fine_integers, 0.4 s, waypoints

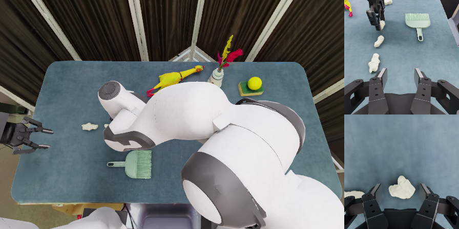R 414 205 23, 0 0 -100, -4 -100 0, 63. L 298 485 140, 6 -70 -71, -100 -8 0, 46. Camera 154 4 835, 38 2 -93, 7 -100 1
41399,20472,2259,-31384,581,0,6269,29812,48517,13991,18414,-16984,7622,4574

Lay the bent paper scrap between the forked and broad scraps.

41340,17780,9782,-31386,1290,29,5078,29799,48511,14017,18414,-16984,7625,4585
